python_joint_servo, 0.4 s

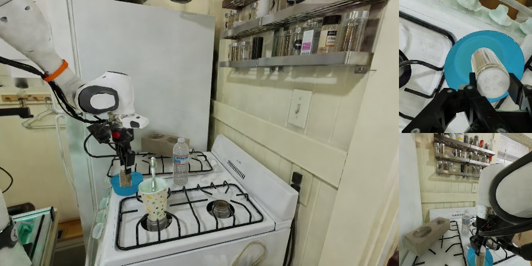R joints 1 -16 30 -158 15 144 6, 339 192 115, 0 1 -100, -20 98 1, 42. Camera 254 -528 482, 46 84 -30, 88 -46 5
arm.servo_j([0.021, -0.273, 0.532, -2.752, 0.263, 2.515, 0.105])
arm.gripper.move(0.042)

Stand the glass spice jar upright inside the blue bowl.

arm.servo_j([0.008, -0.261, 0.537, -2.743, 0.237, 2.512, 0.112])
arm.gripper.move(0.002)
